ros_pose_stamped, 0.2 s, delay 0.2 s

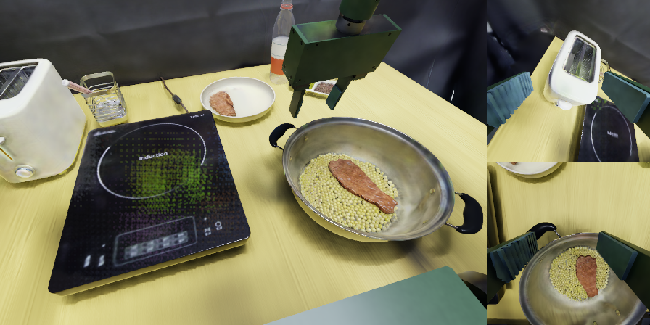R 485 -242 131, 22 2 -97, 6 -100 -1, 75. L 541 370 234, 76 -1 -65, 30 -88 36, 86. Base. Head -14 47. Camera 144 -17 389, 66 -16 -74, -25 -97 -1
right_pose: {position: {x: 0.4851, y: -0.2420, z: 0.1314}, orientation: {x: -0.993, y: -0.032, z: -0.113, w: 0.007}}
right_gripper: {position: 0.0753}
left_pose: {position: {x: 0.5411, y: 0.3696, z: 0.2343}, orientation: {x: 0.883, y: 0.219, z: 0.403, w: 0.104}}
left_gripper: {position: 0.0860}
base: {forward: 0.0000, left: 0.0000, turn_left: 0.000}
head: {pan: -0.244, tilt: 0.821}

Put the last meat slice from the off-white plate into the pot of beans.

right_pose: {position: {x: 0.5788, y: -0.1844, z: 0.1325}, orientation: {x: -0.992, y: -0.006, z: -0.128, w: 0.005}}
right_gripper: {position: 0.0760}
head: {pan: -0.243, tilt: 0.819}
